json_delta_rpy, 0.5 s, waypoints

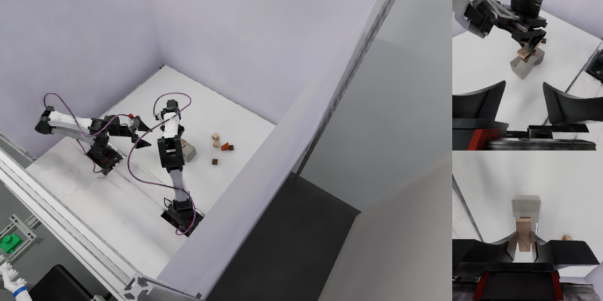R 272 -14 126, -1 33 -95, 100 2 0, 30. L 180 89 156, 65 -71 -26, -73 -68 1, 90. Camera -210 -711 1301, 42 31 -85, 59 -81 0

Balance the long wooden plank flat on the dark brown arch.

{"right": {"position": {"x": 1.4, "y": 0.2, "z": -8.2}, "rotation": {"roll": -0.2, "pitch": 0.3, "yaw": -0.3}, "grip": 0.26}, "left": {"position": {"x": 0.0, "y": 0.0, "z": 0.2}, "rotation": {"roll": -0.1, "pitch": 0.0, "yaw": 0.0}, "grip": 1.00}}
